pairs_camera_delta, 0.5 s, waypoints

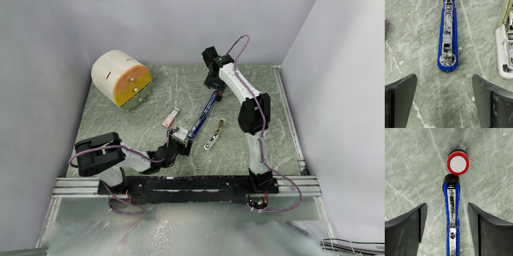R 117 -199 1016, 18 3 98, 86 49 -18, 54. L -35 49 959, 48 -61 63, 86 46 -21, 70. Camera 936, 1 -46 -89

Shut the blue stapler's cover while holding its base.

R: position x=-1 y=-1 z=+6 rotation rx=+0.3 ry=-0.5 rz=+0.0 grip=+1 | L: position x=+1 y=+0 z=+2 rotation rx=-0.8 ry=+0.2 rz=+0.1 grip=-1
